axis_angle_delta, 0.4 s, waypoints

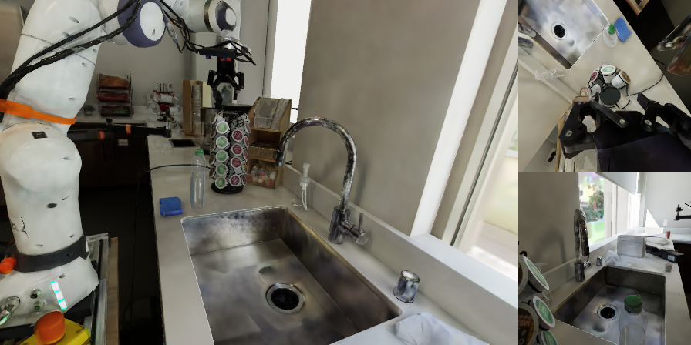R 522 390 396, -1 0 -100, -66 75 1, 88. Camera 155 -610 452, 46 83 -32, 89 -46 7

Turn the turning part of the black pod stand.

position: 3.0 1.1 -6.2; rotation: -0.06 -0.11 0.99 5.6; gripper: 8.8
